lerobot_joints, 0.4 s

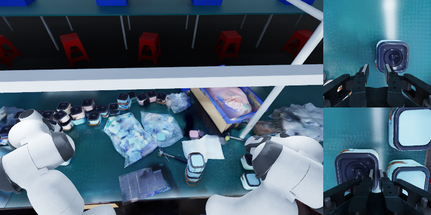R joints -32 3 -14 -149 2 152 -1, 306 -616 107, 1 1 -100, -100 3 0, 9. L joints 21 22 16 -115 -9 136 92, 483 660 139, 0 -1 -100, -100 8 0, 30. Camera -61 11 1114, 65 -4 -76, -5 -100 1
{"right_j1.pos": -32.1, "right_j2.pos": 3.0, "right_j3.pos": -13.6, "right_j4.pos": -148.9, "right_j5.pos": 2.4, "right_j6.pos": 151.7, "right_j7.pos": -1.0, "right_grip.pos": 11, "left_j1.pos": 21.3, "left_j2.pos": 21.7, "left_j3.pos": 16.2, "left_j4.pos": -115.4, "left_j5.pos": -8.9, "left_j6.pos": 135.9, "left_j7.pos": 92.5, "left_grip.pos": 35}

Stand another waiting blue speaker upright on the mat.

{"right_j1.pos": -32.2, "right_j2.pos": 7.6, "right_j3.pos": -13.1, "right_j4.pos": -147.6, "right_j5.pos": 3.5, "right_j6.pos": 154.8, "right_j7.pos": -3.2, "right_grip.pos": 0, "left_j1.pos": 21.3, "left_j2.pos": 21.7, "left_j3.pos": 16.2, "left_j4.pos": -115.4, "left_j5.pos": -8.9, "left_j6.pos": 135.9, "left_j7.pos": 92.5, "left_grip.pos": 35}
